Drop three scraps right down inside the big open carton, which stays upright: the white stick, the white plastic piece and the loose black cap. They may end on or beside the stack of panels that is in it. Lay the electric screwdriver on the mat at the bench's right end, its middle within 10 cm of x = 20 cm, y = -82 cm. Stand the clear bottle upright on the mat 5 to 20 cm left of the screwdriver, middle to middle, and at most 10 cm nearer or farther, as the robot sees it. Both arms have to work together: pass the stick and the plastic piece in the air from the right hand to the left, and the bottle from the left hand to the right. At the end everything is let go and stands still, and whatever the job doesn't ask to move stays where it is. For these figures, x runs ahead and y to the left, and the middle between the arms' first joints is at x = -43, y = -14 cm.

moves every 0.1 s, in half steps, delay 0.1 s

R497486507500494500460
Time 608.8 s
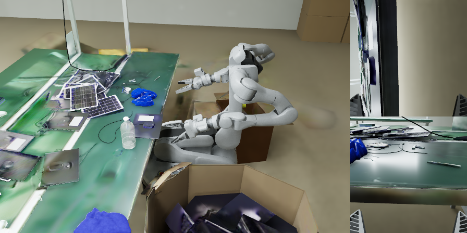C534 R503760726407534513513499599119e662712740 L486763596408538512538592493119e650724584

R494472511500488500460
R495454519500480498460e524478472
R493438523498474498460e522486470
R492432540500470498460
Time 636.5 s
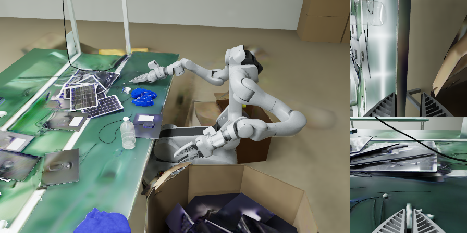C534 R426753740408535517518500598007e575757736 L500742522414551496551586498031e650709559

R498480498
R497476496
R497476496
R497480496
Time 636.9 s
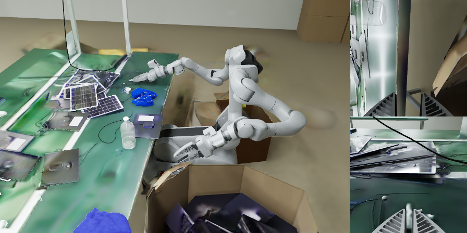C534 R426750740408536517518499598007e574756736 L500742522414551496551586498031e650709559

R497486496
R498490498
R500490498
R499490496
R499492496
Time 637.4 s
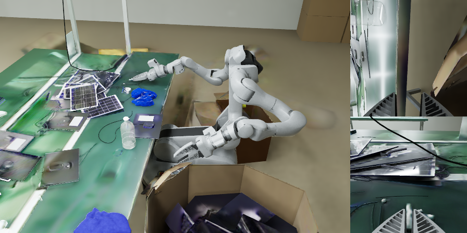C534 R426750740408536517518499598007e573756736 L500742522414551496551586498031e650709559

R498496498
R498496498
hold
hold
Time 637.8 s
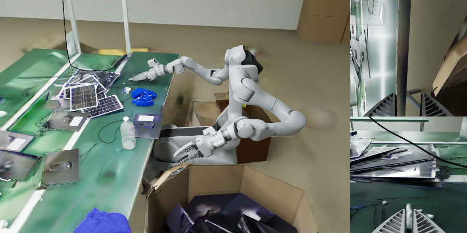C534 R425749740408535517518500598008e573756736 L500742522414551496551586498031e650709559

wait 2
R501476494500496500493 L487492522503508504500
R502452490500492500493 L474484544503514508500
R514416472500484500493 L455472579508526515500
R523398450502476500493 L443462604511534521500
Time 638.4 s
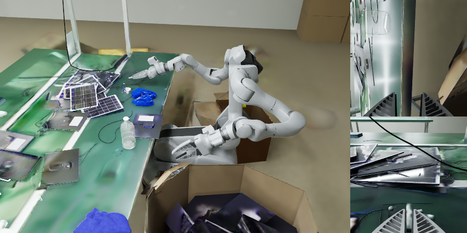C534 R427741736407536510511501599008e570753739 L495739531412547506546589496031e647711556

R538418417502472502493e484466545 L436458617511538523500
R551448393502470502493e512474551 L434458625509538523500
R558474388504470501493 L436460629509538521500
R562488384504468501493 L440462630509536521500
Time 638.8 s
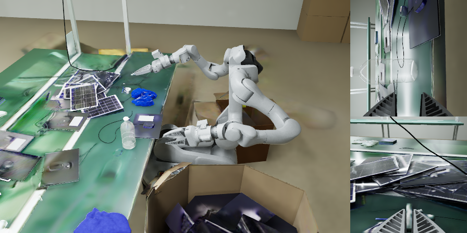C534 R434729718407535492492501600008e567748744 L484733552410534529533594494031e640716549

R565492377502468500493e526482537 L442466630509534521500
R565492377500468498493e521472545 L445468632509532521500
R562490384502470500493 L449472633507530519500
R561488380502468500493 L451476635507530519500
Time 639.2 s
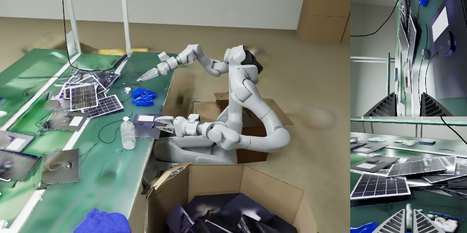C534 R447726693411536472470501595008e570745750 L473727579416519551519598495031e626725541

R554486371502468502493e483474521 L456480636507528519500
R545486368502468502493e470470519 L457480634507526517500e406538478
R529482368500472502493 L459480629507524517500e404532482
R515478366500474502493 L459482621506522515500
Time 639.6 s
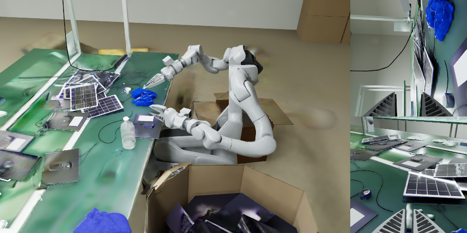C534 R458726666420537453449500586008e565742752 L465725607427507568507600498031e609733536

R493474372498478502493e417482462 L467484588504516512500
R480474380499480504493e419478455 L474486558501510510500
R473474415499488506493 L486492526501506506500
R480478436499490504493 L493494507
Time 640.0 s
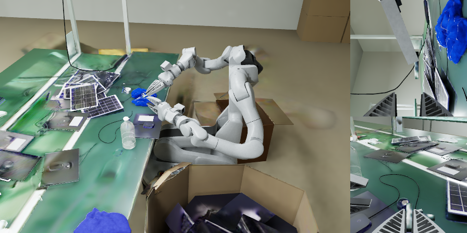C534 R457723640429536440436500577008e551739744 L460723624434499575500600501031e595738535

R489488467
R495494491
hold
R498504502
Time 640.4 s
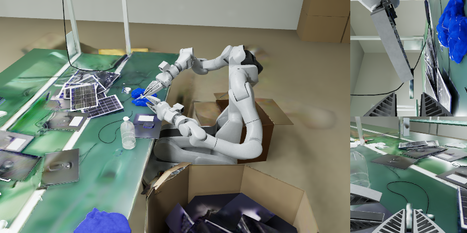C534 R456722635430535438434500575008e547739741 L460723624434499575500600501031e594738535

R498504502
R498504502
R498504500
hold
hold
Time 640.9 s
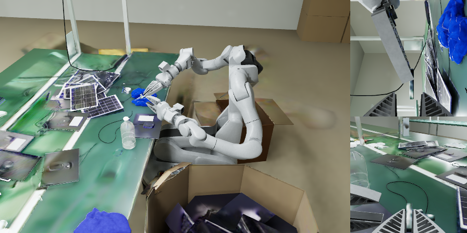C534 R456722636430535438434500575008e547739741 L460723624434499575500600501031e593738535

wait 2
L486502512500498500495
L473504524500498500495
L460502530
L455502535498498500500
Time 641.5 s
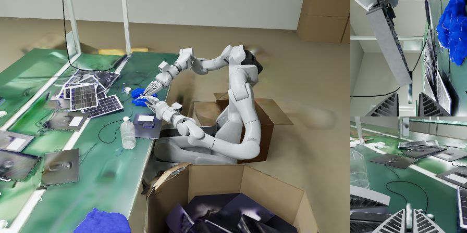C534 R456722636430535438434500575008e547739741 L456724629434499575500600501026e589740536

L456500529
L463498522
L477500509498498500474
L488500500498498500474
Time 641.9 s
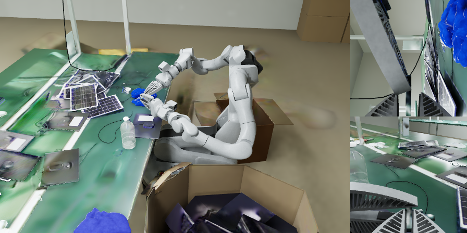C534 R456722636430535438434500575008e547739741 L450724634434500575500600501017e582741536

L495502497498498500492
L495502497498498500495
L495502497498498500495
L495502497500498500495
L497502496
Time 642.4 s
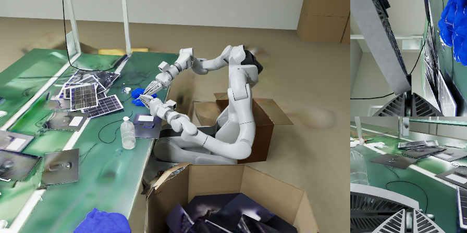C534 R455722636430535438434500575008e547739741 L449724635434500575500600500006e581742536

L497500496
L497500496
L497500496
L497500496
L497500496
L497500496
L497500496
L497500496
L497500496
L497500496
L497500496
L497500496
L497500496
L497500496
R502500500500500500519 L497500496
R502500500500500500519 L497500496
R502500500500500500516
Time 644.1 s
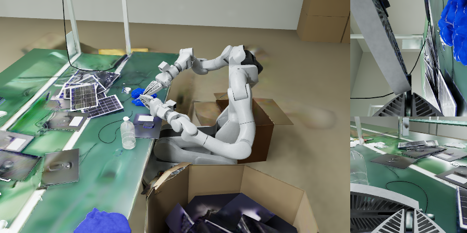C534 R455722636430535438434500575016e547739741 L449724634433500575500600500006e581742537

hold
hold
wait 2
R515494520
R532488538500502498500
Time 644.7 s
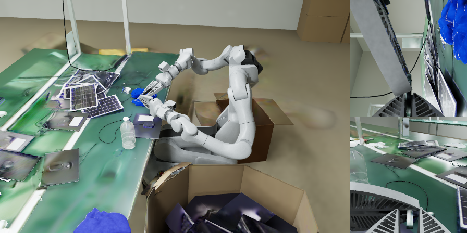C534 R457721636430535438434500575024e549738743 L449724634433500574500600500006e582742537

R520494582502512500533 L507502479504494497495
R503502617502522500533 L514504456509488493495
R486514636502528498520e577486571 L529512425516480485495
R476520639502530498500e580484565 L542518401521474481495
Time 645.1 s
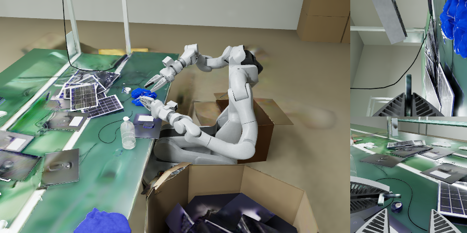C534 R459720653424535445441500581055e556737751 L450724627429499570503600504006e589742538

R471520642500530498500 L552528389527470478495
R474522639499530496500 L558532384529468477495
R473524642501532496500 L561532382529466476495
R471522642499532496500 L563532381529464476495
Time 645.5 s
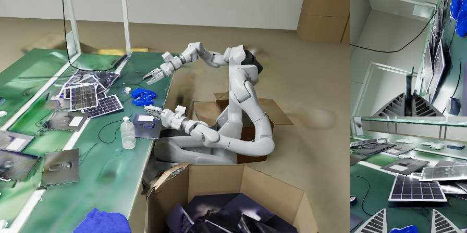C534 R453722685414536465463500593057e572735761 L461728601414499551514596526006e617739547

R470522640499530496500 L565534381531464475495
R471522642500530498500 L563532379531464477495
R466518640500532498500 L563532377529464477495
R464520639500534498500e524492509 L563532377529464477495
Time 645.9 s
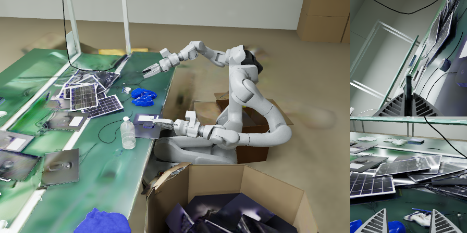C534 R447725709409537481480501598057e579734763 L472732580405503532519587546006e637731558

R458512642500536500500e510488511 L563532379529466476495
R454512642500536500500 L563532379527466476495
R448514639500538498500 L563532381527464476495
R444508638500540500500 L564530383529464477495
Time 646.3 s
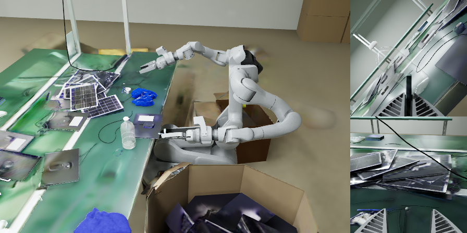C534 R438731740409540507508501600057e579734763 L486738552402516507516571569006e651717570

R435498637500540502500 L564530383529466477495e532434526
R433500633500540502500 L564532383529466477495e524438513
R429496632501544504500 L564534385527466476495
R424496627501544504500 L562532386527466478495
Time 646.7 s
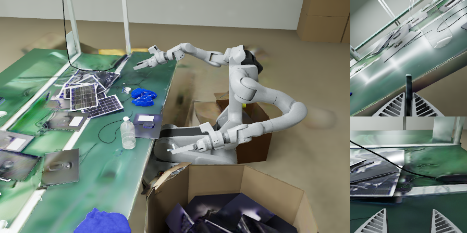C534 R428735763414541530532499595057e570735759 L497743531405529490508556583006e656707574

R424496614499542504500 L562530388529466477495
R427494608499540504500 L562532388529466477495
R444518559494526499500 L559534392527468478495e488498461
R457508539496518501500 L554532399525470480495e483510452
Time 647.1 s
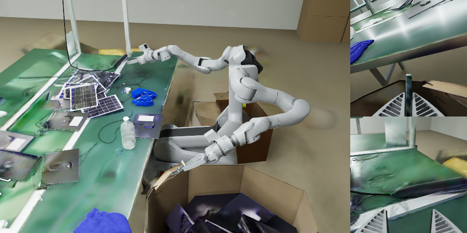C534 R415737787425540553558499582057e551738745 L510748507415546475494538592006e657701571

R478494526498510502500e464494463 L534522430520478487495
R489490510e477502467 L521514452513486490495
R495498495 L509508478507494495495
R497502496 L501504496e495510493
